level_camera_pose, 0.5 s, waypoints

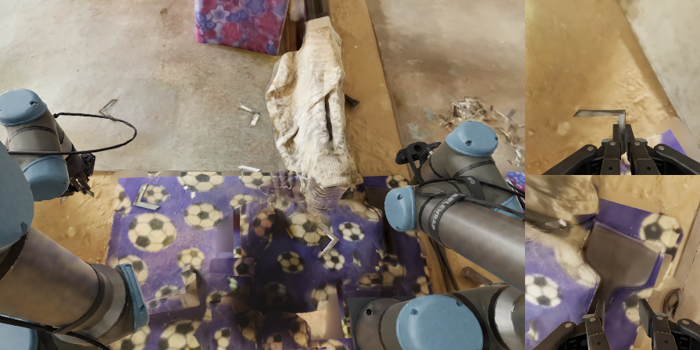R 429 802 315, 2 100 -4, 95 0 32, 45. L -389 814 351, -3 100 -3, 49 4 87, 9. Camera 872, 7 89 44, 100 -8 0
R607700329502600496595500532045 L403704338497600497549504587009

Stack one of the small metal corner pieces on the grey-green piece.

R644706347502600498544501590044 L419703339497600495454504589000
